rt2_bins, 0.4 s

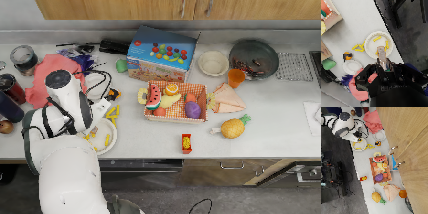R 547 261 154, 6 7 -100, -87 49 -1, 32. Camera 157 -56 1073, 46 2 -89, 4 -100 0

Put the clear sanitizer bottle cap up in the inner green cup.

0 133 162 142 154 114 129 255
